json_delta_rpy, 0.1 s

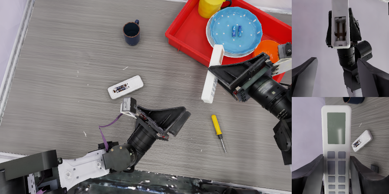R 339 -157 275, 70 60 -39, -5 -50 -87, 35. L 234 -82 239, 83 -52 20, 1 37 93, 58. Camera 145 1 756, 22 2 -98, 13 -99 0

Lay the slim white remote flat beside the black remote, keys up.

{"right": {"position": {"x": -6.6, "y": 3.7, "z": -11.2}, "rotation": {"roll": -2.9, "pitch": 0.3, "yaw": 0.1}, "grip": 0.24}, "left": {"position": {"x": 2.0, "y": 5.7, "z": -1.9}, "rotation": {"roll": 2.3, "pitch": -1.4, "yaw": -1.0}}}
